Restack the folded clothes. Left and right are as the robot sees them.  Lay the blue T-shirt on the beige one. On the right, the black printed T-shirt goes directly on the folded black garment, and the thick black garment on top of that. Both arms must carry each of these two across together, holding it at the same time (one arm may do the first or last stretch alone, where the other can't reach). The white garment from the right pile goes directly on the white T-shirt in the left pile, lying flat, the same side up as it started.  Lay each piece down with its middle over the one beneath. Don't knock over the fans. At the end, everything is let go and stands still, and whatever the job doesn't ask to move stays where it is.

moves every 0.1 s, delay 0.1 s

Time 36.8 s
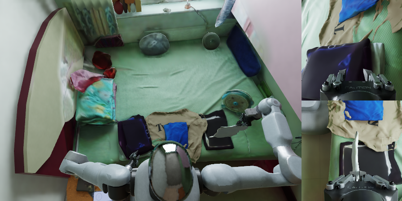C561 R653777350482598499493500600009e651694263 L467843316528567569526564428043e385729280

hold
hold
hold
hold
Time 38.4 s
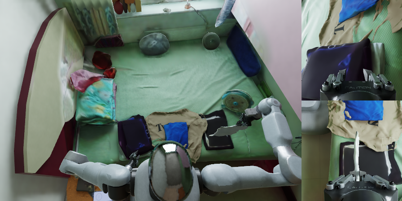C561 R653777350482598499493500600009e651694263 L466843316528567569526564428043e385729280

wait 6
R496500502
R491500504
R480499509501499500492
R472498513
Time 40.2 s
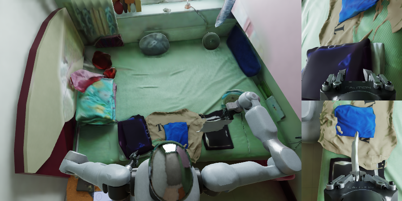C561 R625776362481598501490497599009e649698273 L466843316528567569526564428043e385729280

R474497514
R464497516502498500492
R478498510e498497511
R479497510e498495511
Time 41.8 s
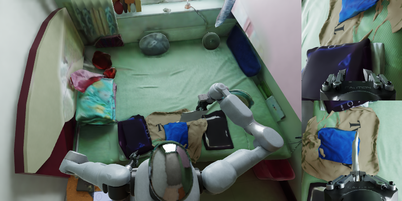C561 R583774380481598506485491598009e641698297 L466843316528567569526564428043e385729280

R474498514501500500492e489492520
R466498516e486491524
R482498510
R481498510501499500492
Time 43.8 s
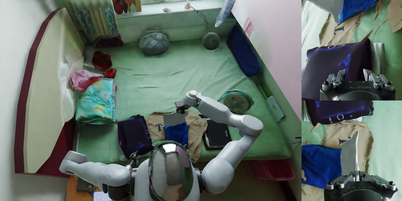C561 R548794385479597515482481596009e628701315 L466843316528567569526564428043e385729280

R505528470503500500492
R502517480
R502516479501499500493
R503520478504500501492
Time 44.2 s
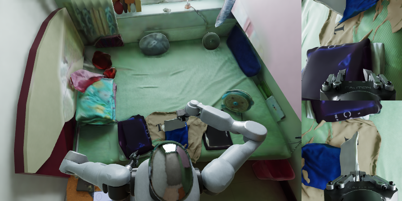C561 R550802376478596519481477595009e633705308 L466843316528567569526564428043e385729280

R505527469503500501493
R502518477
R502517479502499500493
R504521478505500500493
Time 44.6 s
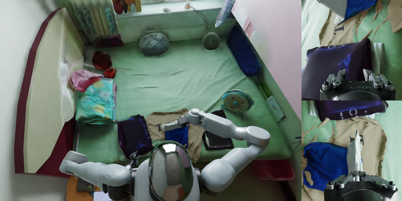C561 R551810368477594524482472594009e637708301 L466843316528567569526564428043e385729280

R506529467504500500493
R502518477
R502517478503500501493
R503520478507500502493
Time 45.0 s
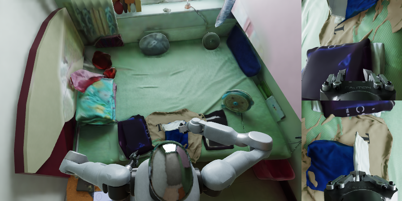C561 R553818360477593528482467593008e640710296 L466843316528567569526564428043e385729280

R505529465505500501493
R502518476
R502517477504499501493
R503520478509499502493e505511479
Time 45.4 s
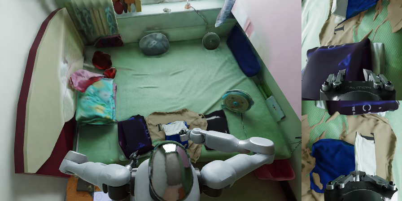C561 R554825352474589539483457588008e642713289 L466843316528567569526564428043e385729280

R506530464507500501493e504514477
R503519477504500501493
R502518478504500501493
R503519479508500501493
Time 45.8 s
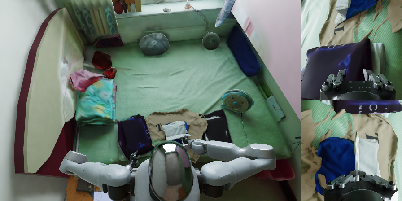C561 R556833344472583548484447583008e644716282 L466843316528567569526564428043e385729280

R505526470505500501493
R504518479503500501493
R504514485503500500493
R502511487504500500494
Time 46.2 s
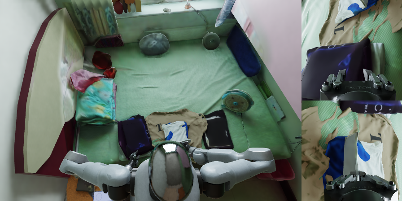C561 R557840337471578555485440578008e643720279 L466843316528567569526564428043e385729280

R502512486503500500494
R502510489502500500494
R502508491502500500494
R502506492e500506492
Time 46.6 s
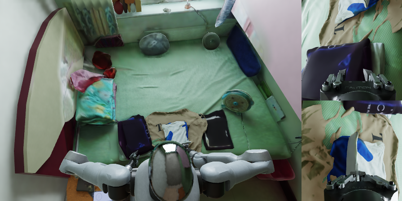C561 R558844333471575559486436575008e643723278 L466843316528567569526564428043e385729280

R502506492501499500494e500505492
R501505494
R501505494502500500494
R501505495
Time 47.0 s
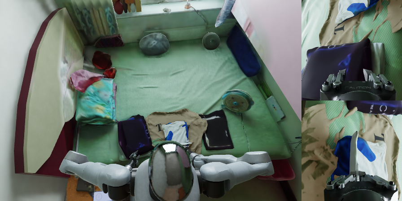C561 R558846331470574560485435574008e643724276 L466843316528567569526564428043e385729280

R501504495
R500502497
R500501498
hold
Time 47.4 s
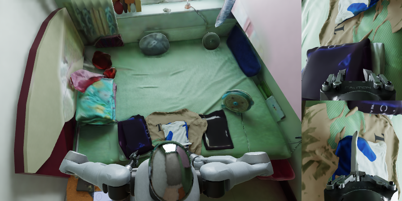C561 R558847330470573561486433573008e642726275 L466843316528567569526564428043e385729280

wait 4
R500500500500500500514
R500500500500500500514
R500500500500500500511
hold
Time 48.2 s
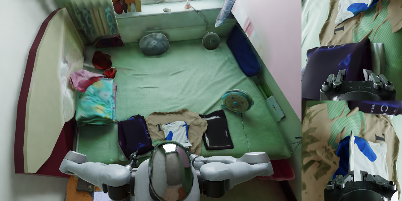C561 R558847330470573561486433573018e642726275 L466843316528567569526564428043e385729280

hold
hold
hold
R501499499500500500511
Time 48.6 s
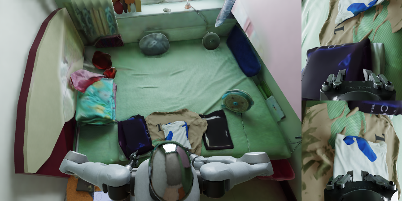C561 R558847330470573561486433573020e642726275 L466843316528567569526564428043e385729280

R501498498500500500510
R502495496500500500509
R502493494
R503485492500500500506
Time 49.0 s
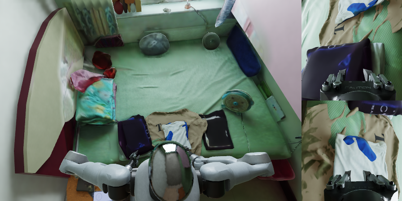C561 R559846329470573561485433573031e643724274 L466843316528567569526564428043e385729280

R503478491500500501505
R502467494499500501507
R500458498499501501505
R495454511497502503512
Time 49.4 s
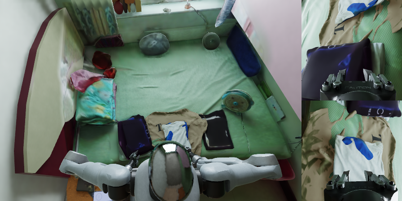C561 R561836325470574560486434574038e646716271 L466843316528567569526564428043e385729280

R491455520495503505510e507474486
R489455534494505506516e504482491
R488460536491507507511
R487459543491507507516
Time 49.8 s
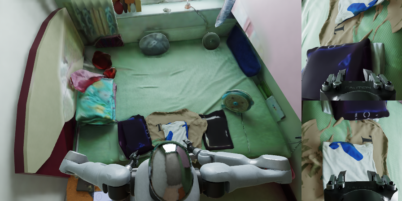C561 R559820332470579553495443582054e649707267 L466843316528567569526564428043e385729280

R488460545491506507511
R488460546491507507516
R490461547491507507511
R491465543493506506511
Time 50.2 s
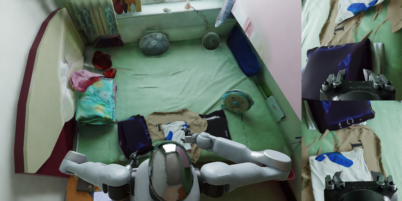C561 R554808345467584543507457590069e649706271 L466843316528567569526564428043e385729280

R494469539494506505506
R495478526495504504500
R499484520498503502500
R500493509
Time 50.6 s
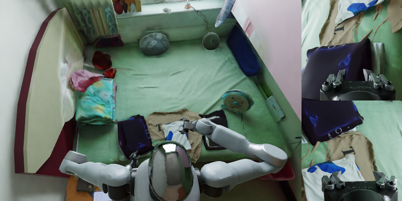C561 R550796359464586536517468593080e647709279 L466843316528567569526564428043e385729280

R499496505
hold
hold
R500498501
R500498501
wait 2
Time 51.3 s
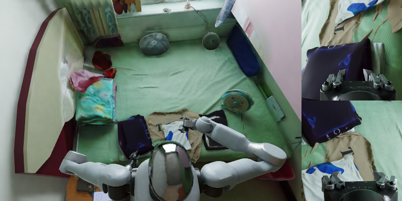C561 R550795361464586536518469593080e646709280 L466843316528567569526564428043e385729280

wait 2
L501502502
L502504503
L503503503
L503503503
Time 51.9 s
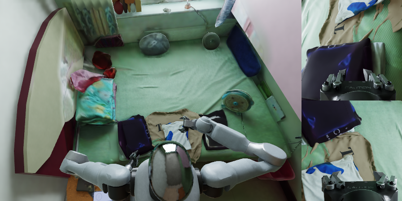C561 R550795361463586536518469593080e646709280 L467844317528566569526565428043e385729280

L503505504
L502504503
L502504503
L503505503
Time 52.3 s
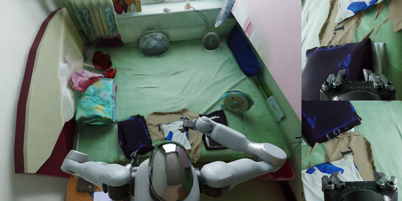C561 R550795361464586536518469593080e646709280 L467846318528566569526565428043e386730281

L503504503
L503504502500500499500
L503505503
L502504503
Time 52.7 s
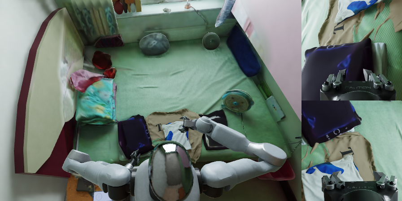C561 R550795361464586536518469593080e646709280 L468847320528566570526564428043e387732282

L501504502
L501505501
L501505501
L501505501
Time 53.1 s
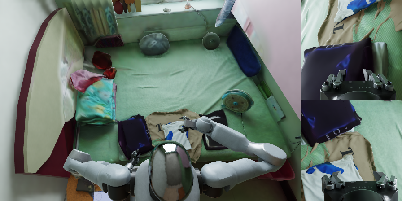C561 R550795361464586536518469593080e646709280 L468849321528566570526565428043e387732282

L501506500
L501508499
L501506500
L501505500
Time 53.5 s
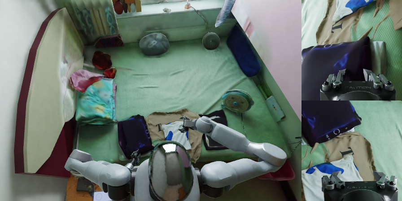C561 R550795361464586536518469593080e646709280 L468851321528566569526564428043e388734283

L500506500
L500506500
L500500500
L500500500500500500500
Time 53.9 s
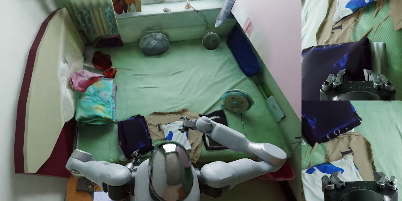C561 R550795361464586536518469593080e646709280 L469852321529565570527565429044e389735283

hold
hold
L500500501
L499499502
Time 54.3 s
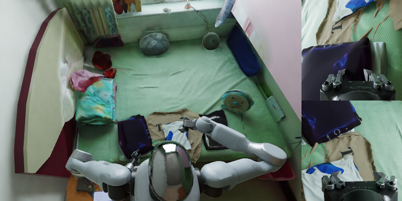C561 R550795361464586536518469593080e646709280 L469852321529565570527565429044e389735283

L499499503
L499499504
L500500502500500500490
L500500501500500500490
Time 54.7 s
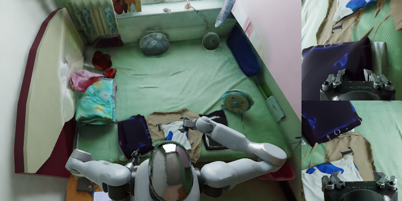C561 R550795361464586536518469593080e646709280 L469852322529565570527565429043e389735283

L500500501500500500493
hold
hold
hold
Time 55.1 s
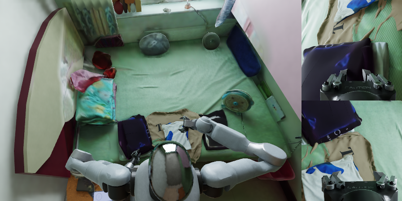C561 R550795361464586536518469593080e646709280 L469851322529565570527565429037e389735283

hold
L499501499499500500464
L499501499499500500464
L499501499500500500468
L499501499500500500469
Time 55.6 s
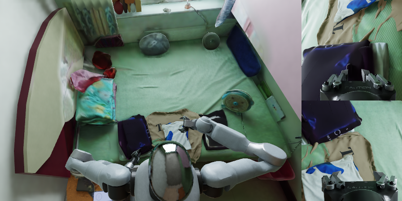C561 R550795361464586536518469593080e646709280 L469851322529565570527565429033e389734283

L499501499500500500469
L499501499
L499501499
L499501499
L499501499
L499501499
L499501499
L499501499
L499501499
L499501499
L499501499
L498498499498500500490
L498494500497500500490
L498485502494500498490
L500478505491500496490
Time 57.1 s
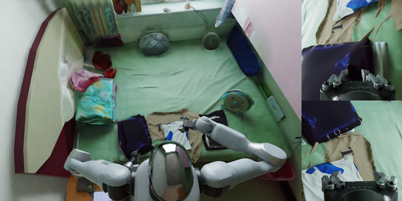C561 R550795361464586536518469593080e646709280 L468850322529568567527562426033e387731283

L500469511489499495490
L500464515488499494490
L501473512493500496490
L500474515493500496490
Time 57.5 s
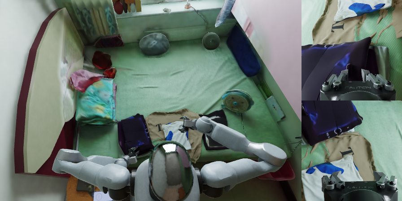C561 R550795361464586536518469593080e646709280 L466841325533577555531547417033e380716280

Re500494503 L499472516488500495490
Re500493503 L498472522493499495490
L498474521493500496490e494484484
L496473520489500496490e494485484
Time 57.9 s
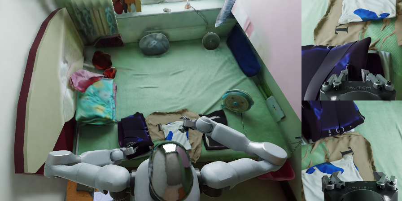C561 R550795361464586536518468593080e646707280 L465832330538582542533531411032e377706275

L496472527493499496490
R497499501 L496474525493500497490
R494497502 L494474524490500498490
R493496502 L494473529492499498490
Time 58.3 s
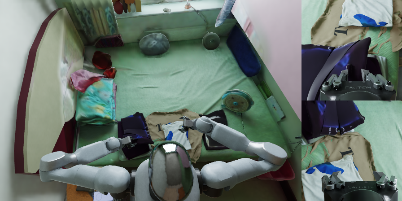C561 R550794361464586536518468593080e646708281 L463822337543586528534514407032e375702271

R489492504501500501500 L494475528493499498490
R485489506 L494474527492499499490
R482488507501500502500e496497514 L493472531492499499490
R478485508502501502500e495480524 L494472531491500499490
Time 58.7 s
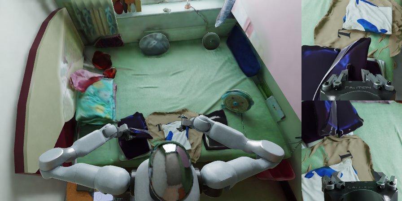C561 R545791363463585537519468593080e645708285 L461812346545588516536499407032e376699275

R476484509502501501500 L494473531491499500490
R476482510503500501500 L494472532492499500490
R487489507 L495483521496499500490
R485490505501500500496e492481519 L495482521496499501490
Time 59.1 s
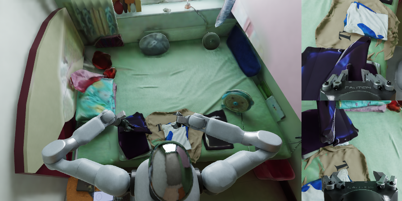C561 R535785367460583540521466592080e641699296 L459801356546589504536485408032e379698285

R478485508501501501500e487475527 L496477520492501502490
R474480512503500501500 L497470530493501502490
R486489507 L497482521497500501490
R486490507502500500500e489485516 L497482519497500503490
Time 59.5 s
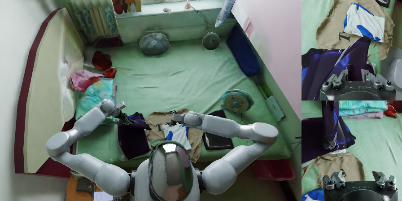C561 R526779369459581542523465591077e637692304 L458792363545589494535476410032e383695294

R480487509502501501500e484480522 L498476518493501504490e517479528
R474481512503501501500 L500468527494502504490e523472534
R487489508 L496483517497501503490
R479485510502501501500 L497478518496502506490
